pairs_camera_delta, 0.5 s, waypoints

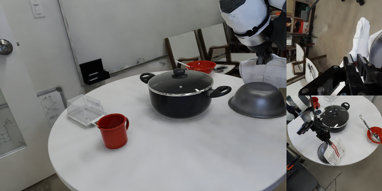R 427 -136 664, 68 25 69, -21 97 -14, 9. Camera 398, -12 -90 -42

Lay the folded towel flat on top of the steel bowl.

position x=-31 y=+91 z=-21 rotation rx=-6.6 ry=-1.2 rz=+5.4 grip=-9
